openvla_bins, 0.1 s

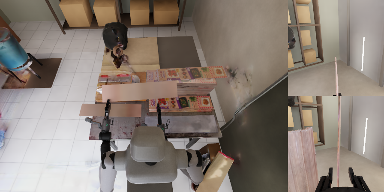R 106 69 1099, -8 -100 3, 2 -3 -100, 34. L -259 34 1095, 11 -99 4, 2 -4 -100, 3. Camera 1222, -2 -52 -86

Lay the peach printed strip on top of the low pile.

127 123 128 128 128 128 124 128 128 128 128 128 128 0
